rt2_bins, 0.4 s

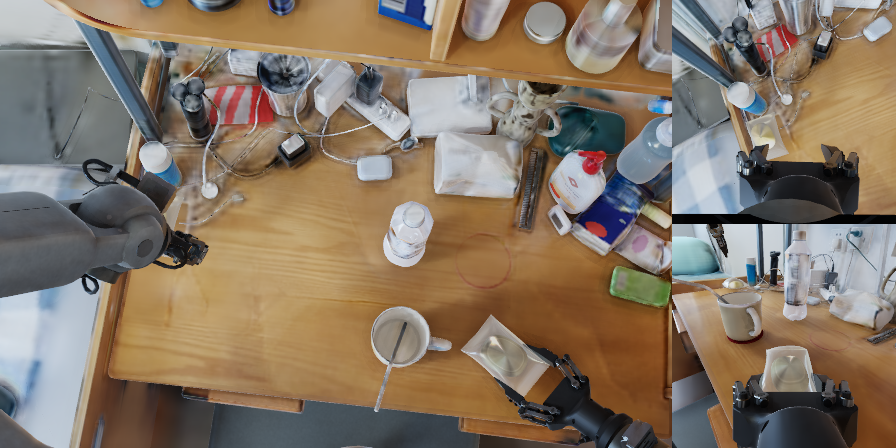R 274 -243 24, 51 72 -47, 82 -57 0, 71. L 387 285 147, 27 0 -96, -37 -92 -10, 80. Camera 116 14 1330, 26 3 -97, 13 -99 0

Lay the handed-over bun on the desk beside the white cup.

0 128 128 127 128 128 128 12 141 167 97 130 124 184 27
